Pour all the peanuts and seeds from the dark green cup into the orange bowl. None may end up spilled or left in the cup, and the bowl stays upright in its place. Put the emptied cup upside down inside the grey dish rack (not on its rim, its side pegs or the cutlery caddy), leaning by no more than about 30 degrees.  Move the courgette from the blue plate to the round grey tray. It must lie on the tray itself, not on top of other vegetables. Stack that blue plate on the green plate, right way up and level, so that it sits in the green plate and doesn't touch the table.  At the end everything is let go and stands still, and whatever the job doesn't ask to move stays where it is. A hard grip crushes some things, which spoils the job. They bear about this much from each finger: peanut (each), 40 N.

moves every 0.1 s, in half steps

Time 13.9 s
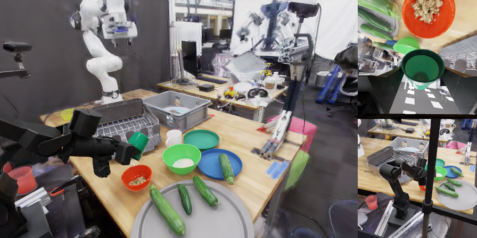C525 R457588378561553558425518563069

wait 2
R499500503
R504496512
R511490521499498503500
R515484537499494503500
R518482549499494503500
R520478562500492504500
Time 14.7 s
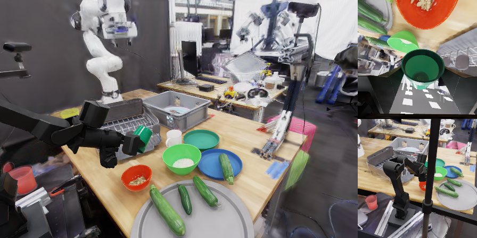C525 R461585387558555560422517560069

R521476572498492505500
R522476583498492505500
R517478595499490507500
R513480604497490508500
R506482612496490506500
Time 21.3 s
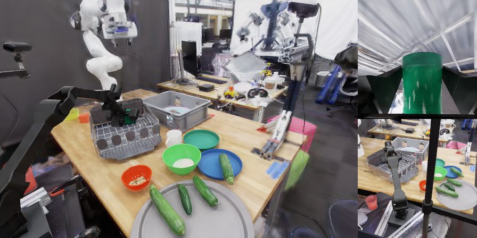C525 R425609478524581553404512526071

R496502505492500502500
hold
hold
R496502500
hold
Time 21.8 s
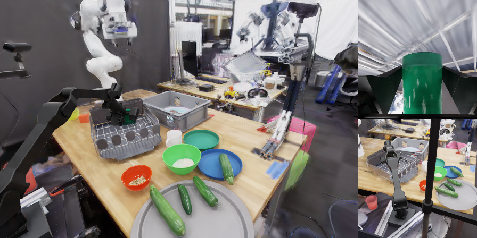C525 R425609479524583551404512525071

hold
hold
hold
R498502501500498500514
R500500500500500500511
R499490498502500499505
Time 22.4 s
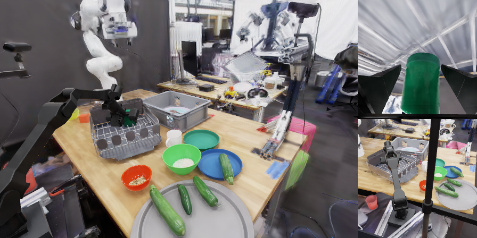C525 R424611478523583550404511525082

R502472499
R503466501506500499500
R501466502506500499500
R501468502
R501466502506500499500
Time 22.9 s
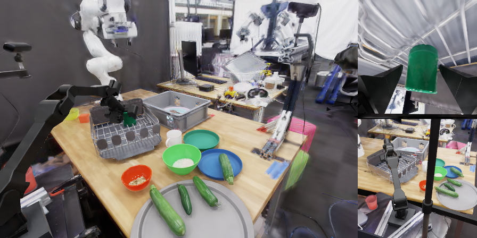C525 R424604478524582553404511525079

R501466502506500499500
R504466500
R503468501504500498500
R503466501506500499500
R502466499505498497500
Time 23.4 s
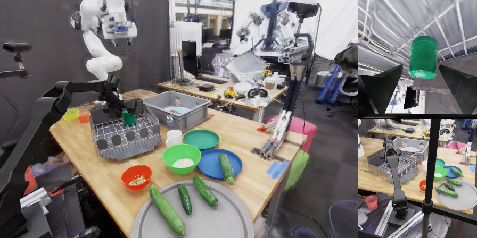C525 R425597479524580555404511526079

R500466500505496497500
R499466498504494494500
R501468497502492490500
R502468495498486487500
R499470494497482486500
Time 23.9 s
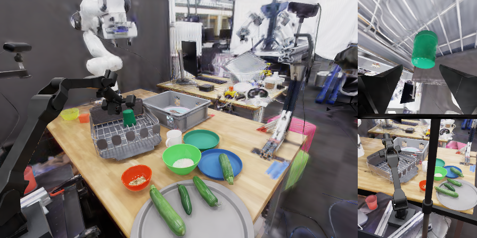C525 R424590478525578558403517518079

R499468494496480484500
R501468493497480481500
R501468493497480481500
R500470491495480482500
R499468494496480484500
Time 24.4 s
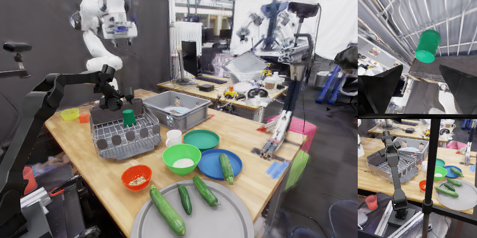C525 R424583476525577559405531499079

R498468492496480484500
R498478496486454460500
R500488500476426436500
R503494501471412425500
R503492501472414427500
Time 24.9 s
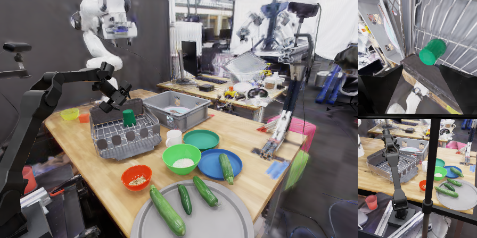C525 R423581476525576559441561447079

R501494502472414427500
R500496500472414427500
R502494499472414427500
R500496500470414428500
R501494502472414427500
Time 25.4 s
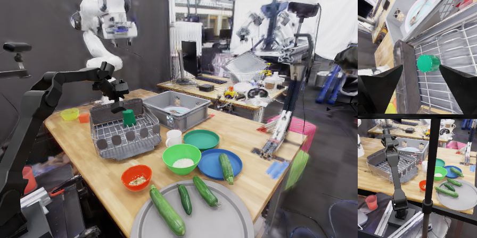C525 R423581476524577559534550421079

R501492502471414425500
R501494502471414425500
R501494502472414427500
R503496501484448456500
R501494502496482484500
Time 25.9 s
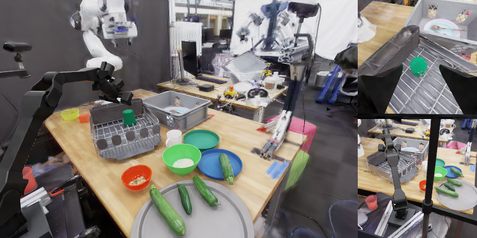C525 R423581476525577559590504456079

R503494501
R502492499
R500494500
R503494501
hold
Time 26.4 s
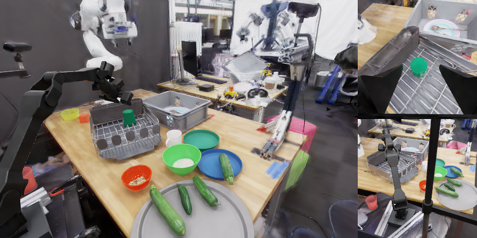C525 R423580476525576560590505456079

hold
hold
hold
R510502497
R530506493497500499500
R565510482495498494500
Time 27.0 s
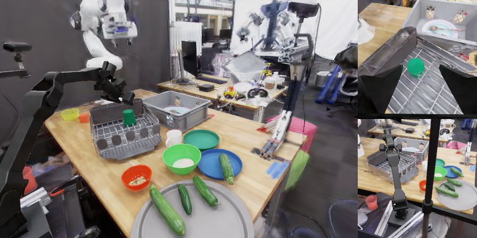C525 R427581475526576559590503456079

R600514471493498490500
R626522460492498488500
R647526445491496487500
R663528428489494483500
R674532409486494482500
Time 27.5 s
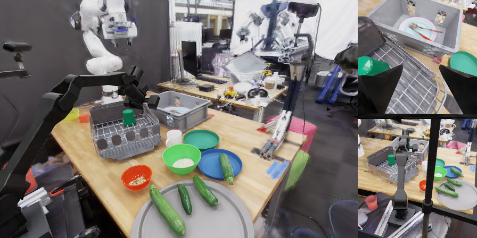C525 R462587461532578554591490460079

R680532390485494483500
R679534372485494483500
R674534357486494482500
R665534344486494482500
R649534334486494485500
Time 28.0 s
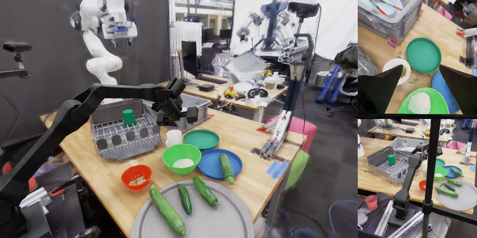C525 R506595426540579547590473467079

R633532326486494485500
R615528329486494485500
R596524336488494486500
R577524348489494488500
R560520363490496489500
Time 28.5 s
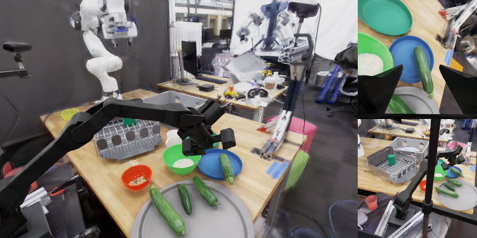C525 R532602384547578541588460475079

R544516388491496491500
R528512418492498493500
R515506454
R505504484
hold
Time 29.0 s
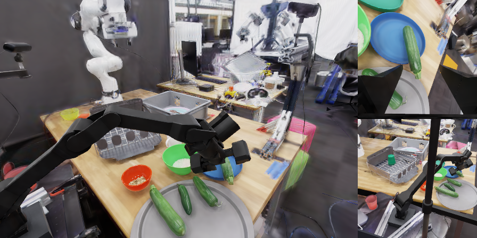C525 R537604370549578538587456477079

hold
hold
hold
R505508504502498499492
R508516512501496497492
R512518510501496497485
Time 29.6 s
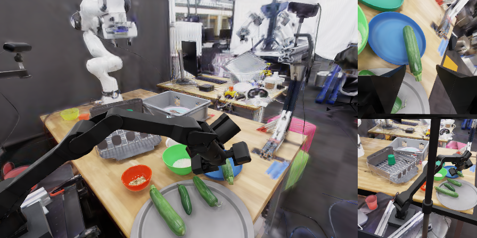C525 R538606371549577540587456478067

R512518510503496496494
R513516512502496495492
R510522511501498497506
R509522509501498497500
R511520508
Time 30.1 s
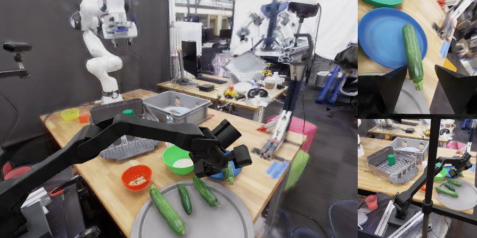C525 R540611374551575542586453480059

R507522505
R506520504
R504514503
R504510503
R503512501
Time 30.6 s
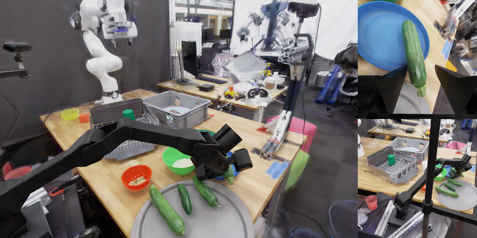C525 R541615374551575542586453480059

R502508499500500500492
R502502499500500500492
R500500500500500500485
R500500500500500500485
R500502500500500500485
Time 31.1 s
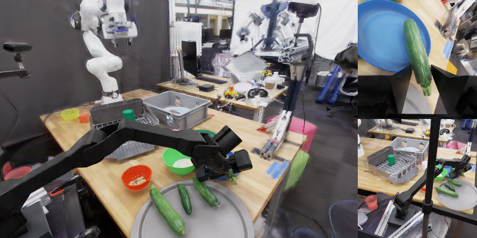C525 R541616375550575542586453480038

R500500500500500500485
R500498500500500500485
R500500500500500500485
R500500500500500500492
R500500500500500500492
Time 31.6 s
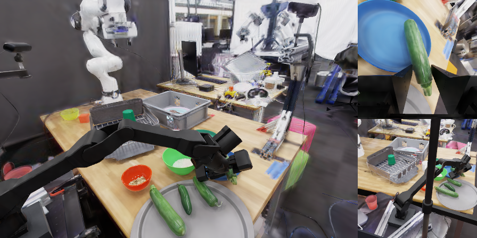C525 R541616375550575542586453480036

R498490501500500500492
R494482501
R493478499
R494478501
R494476501
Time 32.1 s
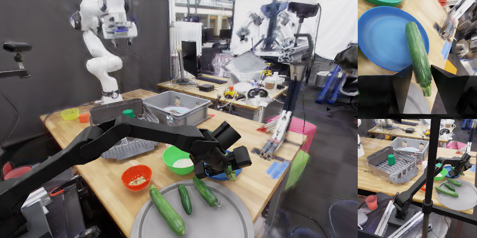C525 R540612375550576542586453481036

R492476502
R494474501
R494478501
R496486502
R498492501
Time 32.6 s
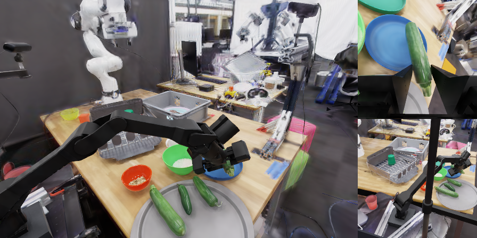C525 R539608375550576542586453481036

R499496503
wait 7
R501498493
R501504470503506501490
R502506443505514502490
R502508416509522504490
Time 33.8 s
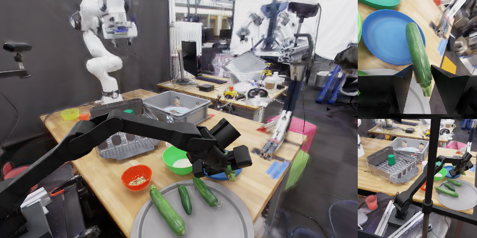C525 R539608368552575541585455474035

R495510394512526505490
R485514379513530504490
R474516374513532504490
R461516372513534504490
R452514376515534503490
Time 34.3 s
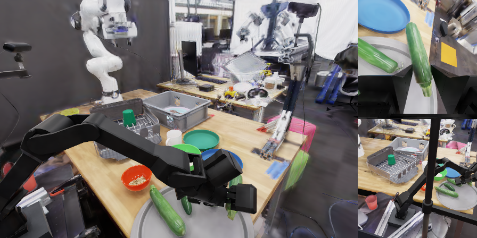C525 R532611337560573533576462446035

R444514382515534503490
R440514396514532502490
R440512414513528500490
R447510431512522501490
R457508450507516501490
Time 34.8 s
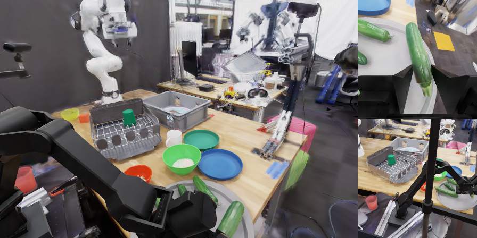C525 R518614315566571525560471426035

R473504473504510500490
R488502490
hold
hold
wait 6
R503506501
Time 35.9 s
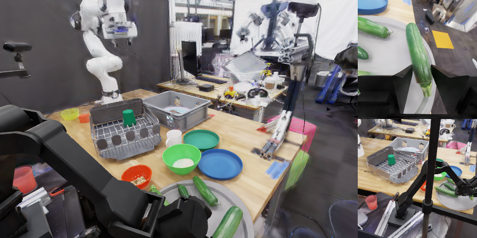C525 R516614313567570524558472423035

R502516499
R500520500
R499522498
R499524498
R499522498
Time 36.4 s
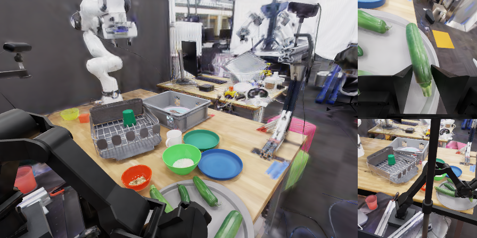C525 R516619313567570524557472423035

R500518500
R500516500
R500510500
R498508501
R498506501502500504524
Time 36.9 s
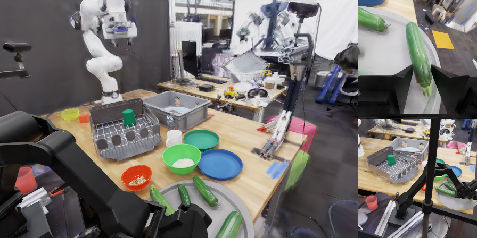C525 R517620312568570524557471423038

R498506501502500504524
R498506501501500502518
hold
hold
hold
